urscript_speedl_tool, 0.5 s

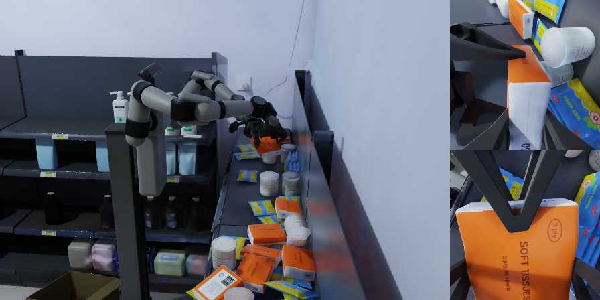R 173 596 1706, -9 88 47, 94 -8 32, 89. L 151 588 1753, 37 47 -80, -16 88 44, 29. Camera 788, 0 34 94, 100 0 0

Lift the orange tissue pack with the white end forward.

speedl(in_tool([-0.068, -0.041, -0.064, -0.12, -0.01, 0.26]), a=5) # right
rq_move(0) # right
speedl(in_tool([-0.045, 0.020, -0.042, -0.04, -0.22, -0.20]), a=5) # left
rq_move(255) # left
